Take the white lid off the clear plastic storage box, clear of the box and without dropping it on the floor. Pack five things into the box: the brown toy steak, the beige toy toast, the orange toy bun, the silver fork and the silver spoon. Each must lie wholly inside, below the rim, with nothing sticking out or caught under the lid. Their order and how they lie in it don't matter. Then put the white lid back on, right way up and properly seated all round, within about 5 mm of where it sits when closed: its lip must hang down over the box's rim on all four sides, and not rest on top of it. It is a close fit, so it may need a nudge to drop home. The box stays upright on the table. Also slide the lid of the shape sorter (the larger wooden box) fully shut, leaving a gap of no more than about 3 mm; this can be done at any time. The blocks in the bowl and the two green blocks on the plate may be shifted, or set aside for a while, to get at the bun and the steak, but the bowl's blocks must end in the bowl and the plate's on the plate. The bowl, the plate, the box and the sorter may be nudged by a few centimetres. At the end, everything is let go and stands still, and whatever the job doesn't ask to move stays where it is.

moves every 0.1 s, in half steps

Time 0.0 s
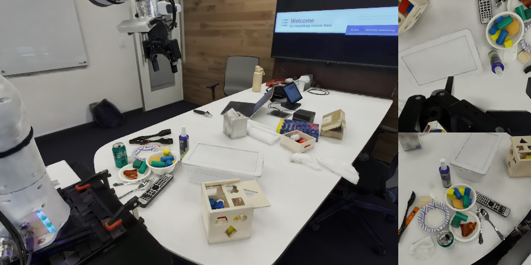C526 R470540441512599510421503562088e391447342

R519514490500504500463
R537528478500508500463
R558542468500512500466
R575552460500516500476
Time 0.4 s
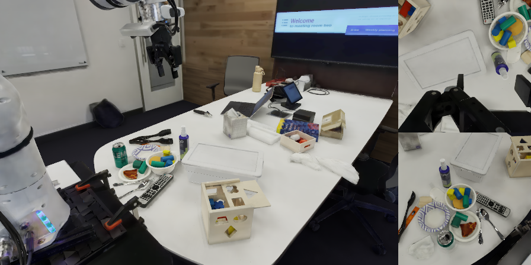C526 R474543438511599510424502565061e393447343

R583556456500516498485
R564542468500512498495
R561540470500510498500
R564542468500510498500
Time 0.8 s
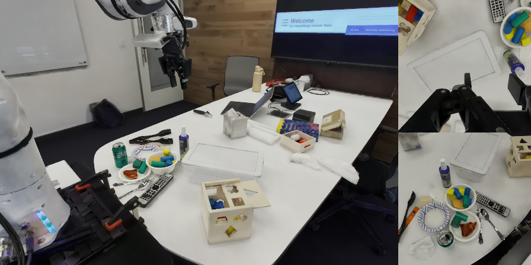C526 R483550433511599510429501571050e397447346

R574548462500512498500
R564540466498510496500
R566542467498510496500
R568544465498510498500
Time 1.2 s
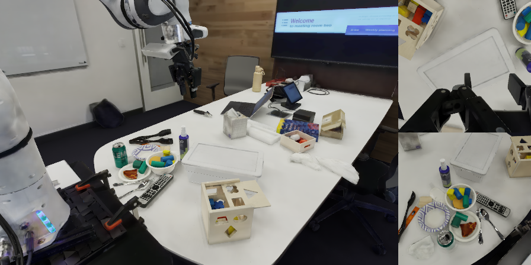C526 R491556428511599509434501575050e401447349

R577548460498512498500
R564538468498510498500
R568540469498510498500
R574542469498510498500
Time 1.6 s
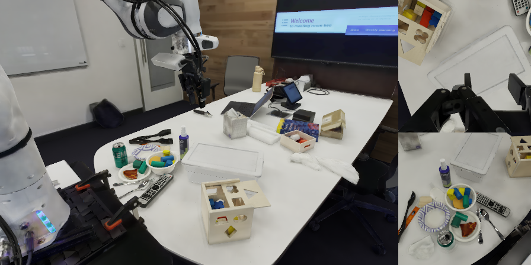C526 R498563423511599508439500579050e406448352

R584546465498512498500
R571536471498508498500
R574540469498510498500
R578542470500510498500
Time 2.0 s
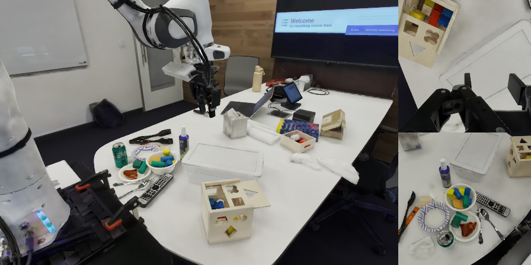C526 R506568418512599508444500583050e411449355

R584548465500512498500
R569538473500510498500
R571542473500510498500
R575542474502510500500
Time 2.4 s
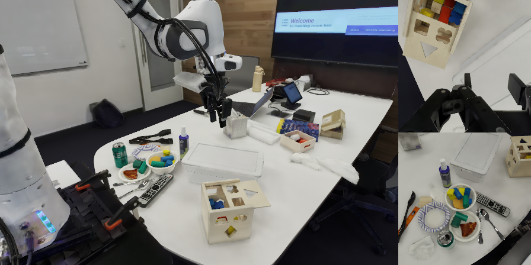C526 R515576412513599506450501586050e419451358

R582548468502514500500
R569538475502510500500
R573542475502510500500
R575544474502512500500
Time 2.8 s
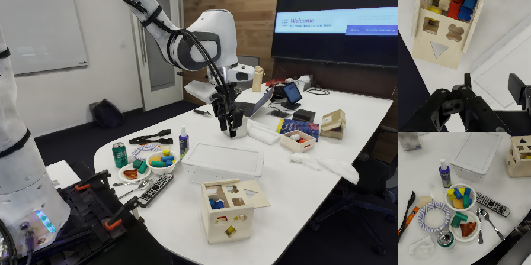C526 R524582407513599506456501590050e426454362

R584550469502514498500
R571540475502510498500
R573544473502510500500
R577546472502512500500
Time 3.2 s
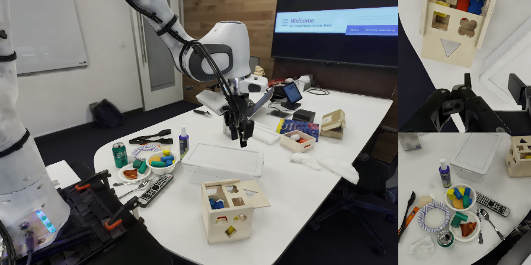C526 R532588402513599505462500592050e433458364

R586550469502514498500
R571540475500510498500
R573546473500510498500
R577548474502512500500
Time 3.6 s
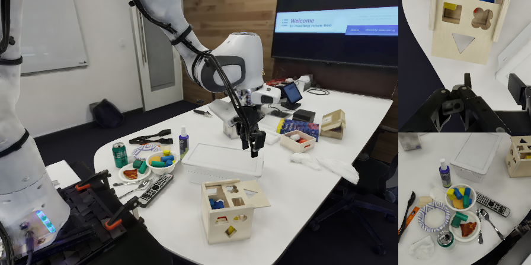C526 R540594398513599504468500595050e441463366

R584554469502514500500
R571544475502510498500
R568552481502510498500
R564556489502510498500
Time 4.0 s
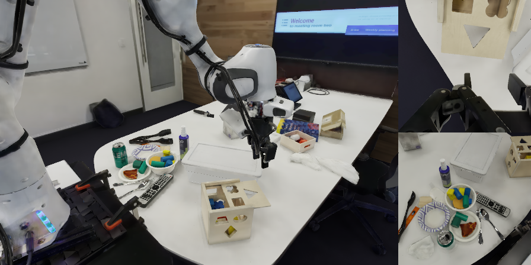C526 R548601393513599503474500597050e448469368

R561556492502510498500
R557554494502510498500
R549542495502510498500
R542536498502510498500
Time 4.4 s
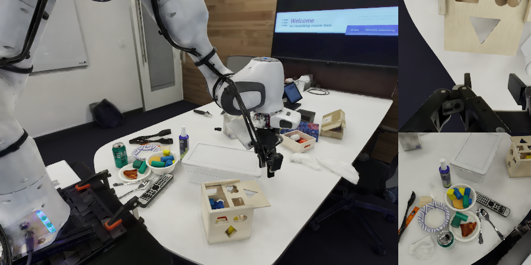C526 R552608392512599503477500597050e453474369

R536528502502508498500
R534524504502508498500
R530522503502508498500
R528522503502508498500
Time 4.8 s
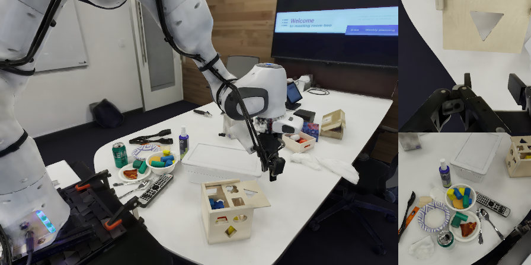C526 R555612392512599502479500598050e456478371

R528522503502508498500
R528522501502508498500
R526516501502506496500
R522512500502506496500
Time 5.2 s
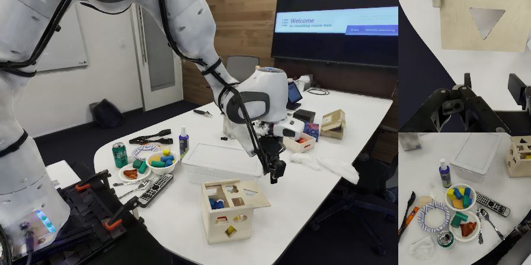C526 R556615392512599502481500598050e457480371

R520506500502504498500
R518502500
R518500500
R516502500
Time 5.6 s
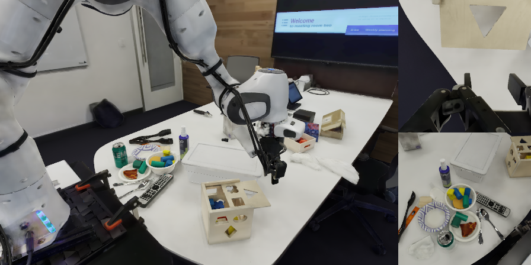C526 R557615392513599502482500598050e458481371

R512502499
R508504501
R504502502
hold
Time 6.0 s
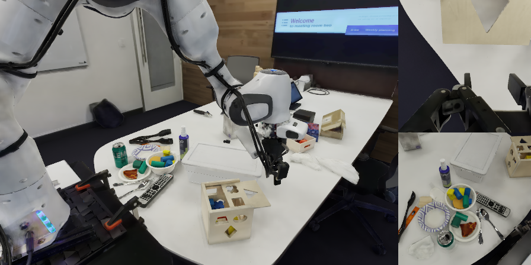C526 R559616392513599503483500598050e459482371

R498500504
R496498502
R496498500
R496498500
R496498500
R496498500
R496498500
R496498500
R496498498
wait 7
R500522500
R500548500
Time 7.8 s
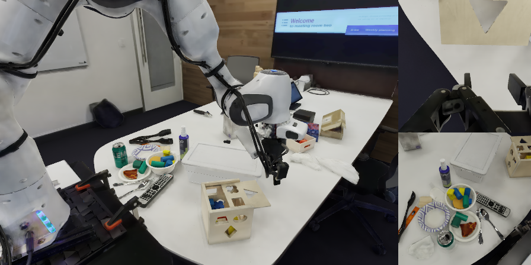C526 R559616392513599503483499599050e459482371

R500576498
R504600498500500498500
R512590499
R504568500501500494500
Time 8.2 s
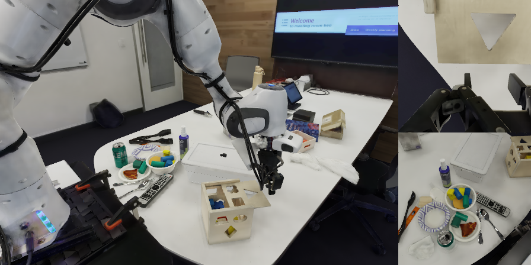C526 R556626391510599503484499599050e462486372

R494546499501500492500
R480526498503500492500
R466514494501498494500
R455508491
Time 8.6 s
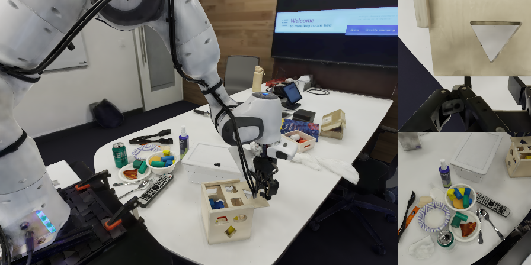C526 R554631391511599503484499599050e463488372

R445502488
R455496491
R455494491
R459494492
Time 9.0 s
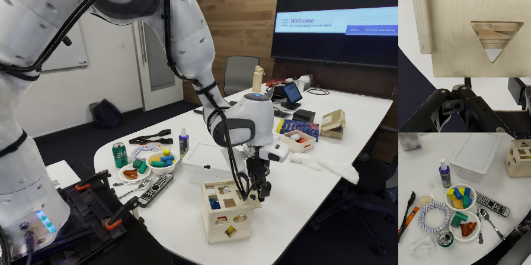C526 R547631390511599503484499599050e461485372

R461496492
R468496495
R472496495
R474496495
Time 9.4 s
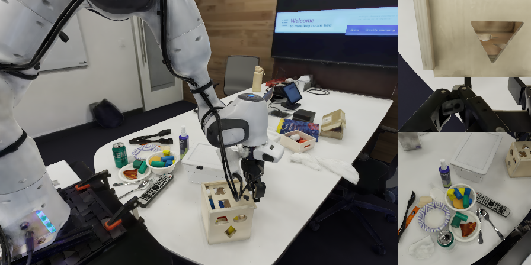C526 R543631390511599503484499599050e460483371

R476496496
R476496496
R476496496
R478496496
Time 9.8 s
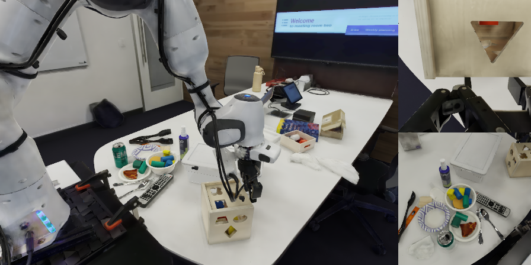C526 R541631389511599503484499599050e459482371

R482496496
R488496497
R490498497
R492498499
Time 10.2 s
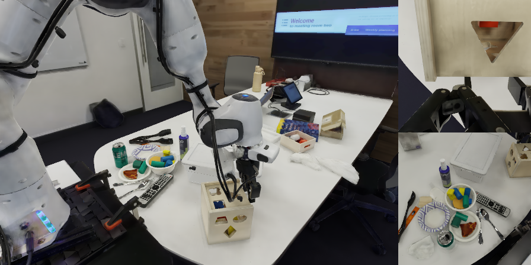C526 R540631389511599503484499599050e459481371

R492498499
R492498499
R492500499
R494500497
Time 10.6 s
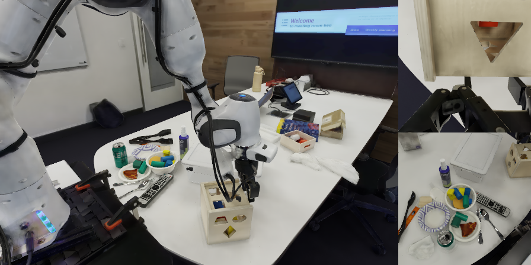C526 R539631389513599504483499599050e458481371

R496500496
R498500496
R500502496
R500502496
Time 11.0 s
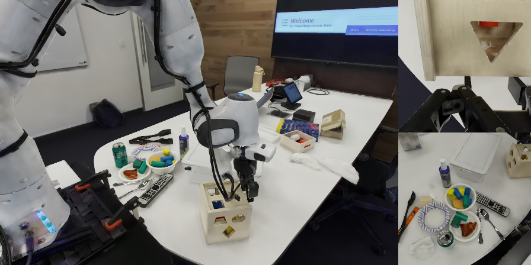C526 R539631389513599503483499599051e458481372

R502502496
hold
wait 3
R514488503502504500494
R526474505502508502494
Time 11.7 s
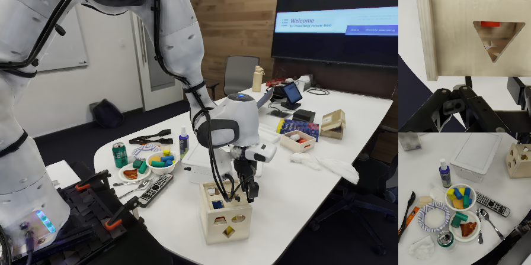C526 R539631388513599503483499599047e457480372

R525438507502514504500
R523404508501520506500
R496384534501526508500
R470376559501530508500
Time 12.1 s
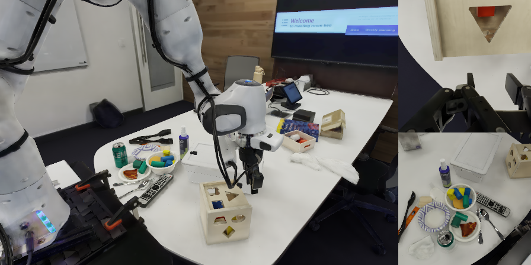C526 R541619390511599502491499600044e453475372

R448404577501530508500
R431436579501526508500
R428462573499524508500
R447482543497518506500
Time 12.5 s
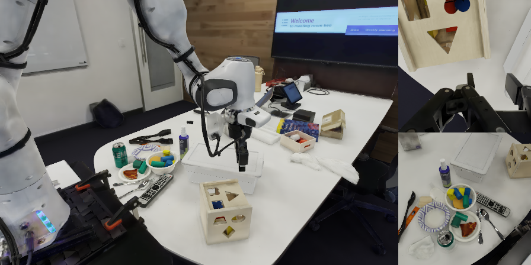C526 R532609403509600503503497600044e444468375

R453484541497518506500
R453480543497518506500
R446474555497520506500
R459474544498516504500
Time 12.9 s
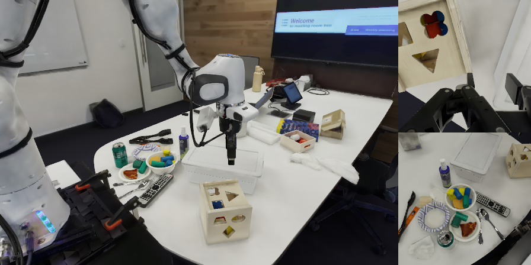C526 R525608411506600503510497599044e440466378

R455472548498516504500
R453472549497518506500
R446472557497520506500
R459476542496514504500
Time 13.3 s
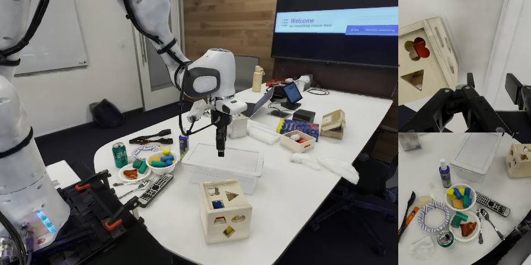C526 R519606418504600503517496599044e436465379

R459476542496514504500
R462476538496514504500
R462476538496516504500
R466476537496514504500
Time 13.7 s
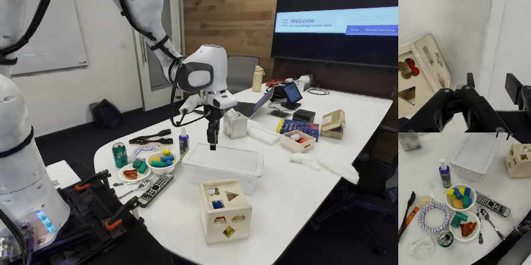C526 R512604426502600503522496597044e432463380

R473480527496512502500
R480482520496510502500
R485484512496510502500
R487484511496508502500
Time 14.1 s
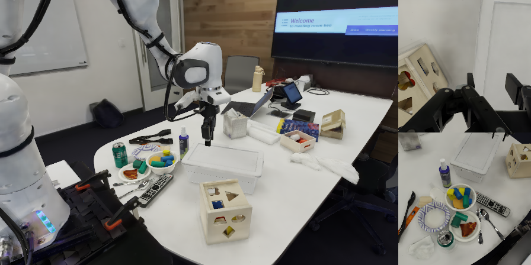C526 R508602431501600503527497596044e430463381

R489484509496508502500
R489484511496508502500
R489486511496508502500
R489486511496506502500
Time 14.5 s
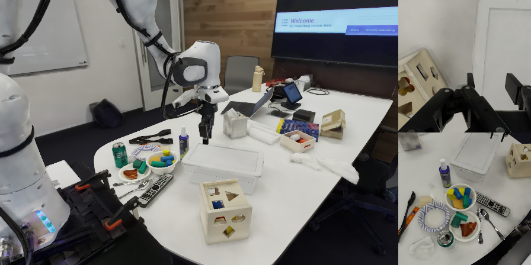C526 R506601433500600503529497596044e429462381

R493486509494506499500
R497488506496504500500
R500488502496504500500
R502490498496504500500
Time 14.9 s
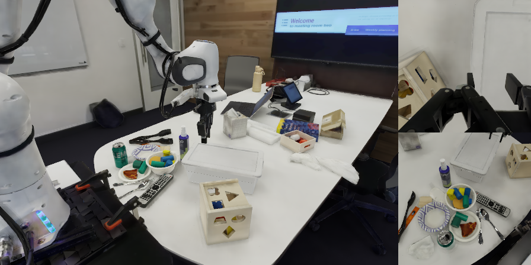C526 R504601435500600503529497596044e429462381

R502490496496504500500
R502490496496504500500
R502490498
R504492498
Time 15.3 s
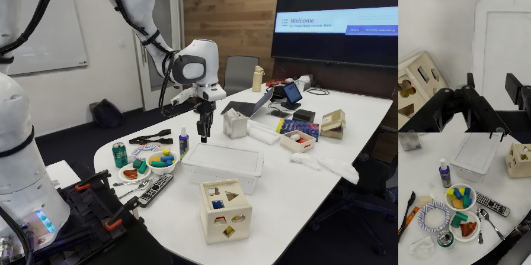C526 R504600434501600502531498595044e428462381

R504496500
R504500500
R504502500
R504502502
R504502502
R504502502
R504504500
R502504500
R502504500
R502504500
R502504500
R502504500
R502504500
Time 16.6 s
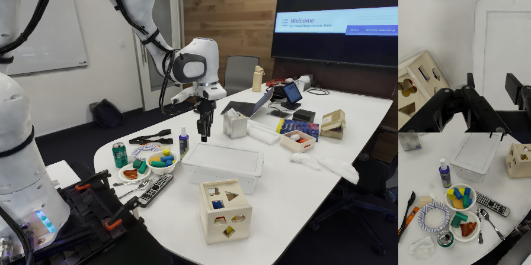C526 R505599434500600501531499595044e428461381

hold
hold
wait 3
R510522497
R521544492
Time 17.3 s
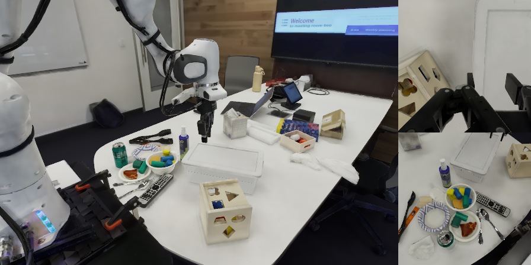C526 R505601434500600501531499595044e429462382

R533570489
R543586490
R547596495
R536572504
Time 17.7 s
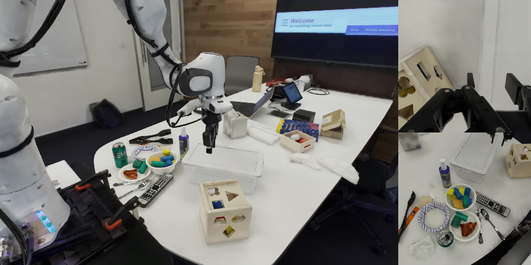C526 R510612430500600499531501595044e435468385

R538570506
R540570506
R540568504506498499500
R536568504
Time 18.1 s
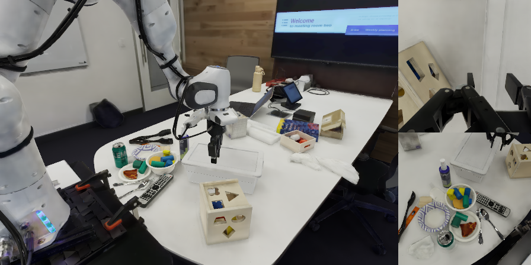C526 R514622428499600499531502595044e441475389

R530564505
R521558510506498497500
R515552514506498497500
R510534515506498497500
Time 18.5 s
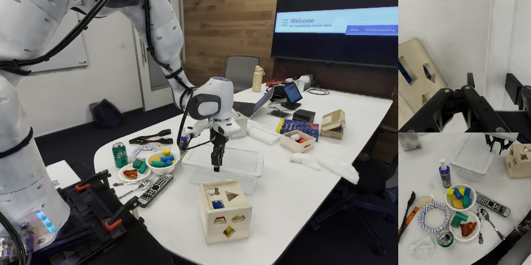C526 R517630428499600499531502595044e446481391

R509518513506500497500
R509506513506500497500
R505504511
R503506508
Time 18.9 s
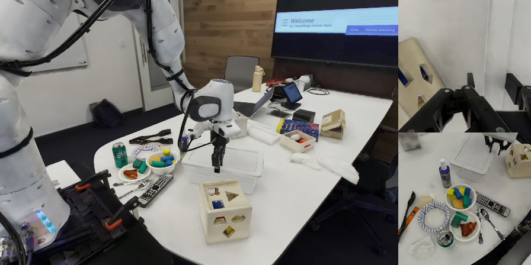C526 R517631428499600499531501595044e446482392

R503504508
R503504506504498498460
R502504502502498498460
R500504500500500500460
